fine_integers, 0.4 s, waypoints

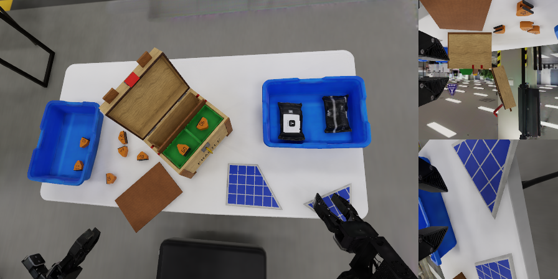R 315 -410 85, 67 28 -69, -5 94 33, 50. L 164 277 146, 85 -52 0, 0 -1 100, 24. Camera 296 -199 855, 23 18 -96, 6 -98 -17
31496,-40970,8489,893,23734,4265,4987,16438,27673,14593,14254,7919,7999,2359

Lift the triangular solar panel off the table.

27623,-41022,10816,5111,20660,5582,5046,16434,27666,14588,14254,7940,7973,2424
